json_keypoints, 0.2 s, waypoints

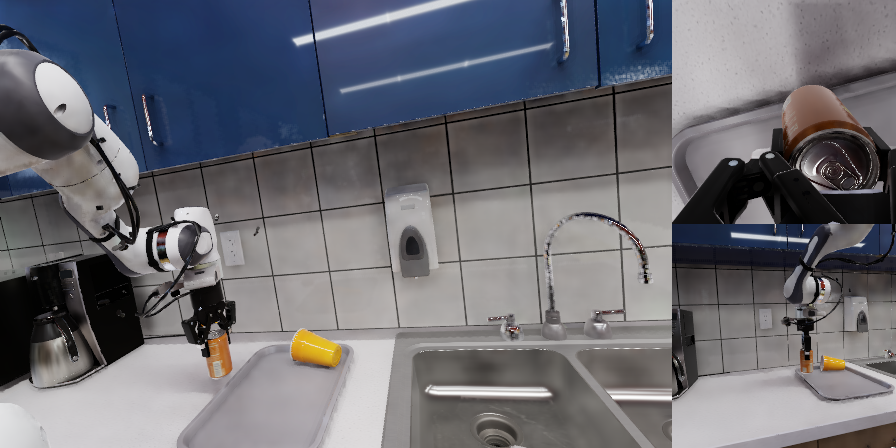R 605 174 126, -1 1 -100, 96 -27 -1, 59. Camera -58 -344 469, 96 25 -11, 24 -96 -14
{"arm": {"points": [605.3, 172.6, 245.9, 566.8, 184.5, 126.2, 642.5, 163.5, 125.6]}}

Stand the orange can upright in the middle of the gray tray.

{"arm": {"points": [610.1, 83.7, 248.5, 591.0, 88.0, 128.6, 627.3, 78.3, 128.4]}}
